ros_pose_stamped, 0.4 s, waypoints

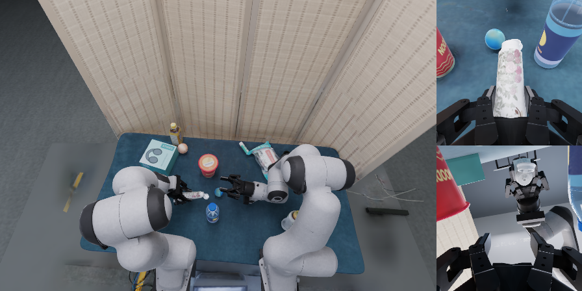R 335 32 165, 9 98 18, -98 5 21, 55. L 293 206 86, 4 -65 -76, -100 -7 1, 38. Camera -101 44 1253, 52 2 -85, 4 -100 1
right_pose: {position: {x: 0.3346, y: 0.0318, z: 0.1646}, orientation: {x: -0.378, y: 0.518, z: 0.576, w: 0.508}}
right_gripper: {position: 0.0550}
left_pose: {position: {x: 0.2928, y: 0.2061, z: 0.0857}, orientation: {x: 0.687, y: -0.638, z: 0.253, w: 0.239}}
left_gripper: {position: 0.0380}

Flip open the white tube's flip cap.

right_pose: {position: {x: 0.3360, y: 0.0328, z: 0.1646}, orientation: {x: -0.378, y: 0.516, z: 0.576, w: 0.509}}
right_gripper: {position: 0.0551}
left_pose: {position: {x: 0.2871, y: 0.2075, z: 0.0312}, orientation: {x: 0.688, y: -0.650, z: 0.235, w: 0.221}}
left_gripper: {position: 0.0002}
